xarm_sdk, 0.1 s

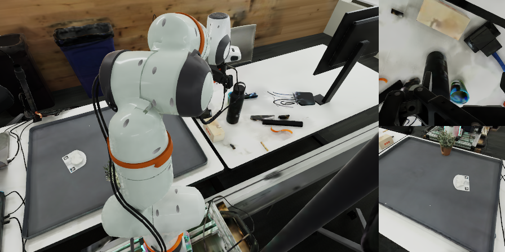R 448 -453 281, 6 -15 -99, 93 37 0, 88. Camera -209 6 879, 61 -29 -74, -42 -91 1
arm.set_servo_cartesian([447.7, -452.9, 280.8, -179.8, 9.3, 111.8])
arm.set_gripper_position(850)

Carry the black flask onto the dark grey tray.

arm.set_servo_cartesian([454.1, -544.0, 294.5, -180.3, 9.6, 98.0])
arm.set_gripper_position(846)
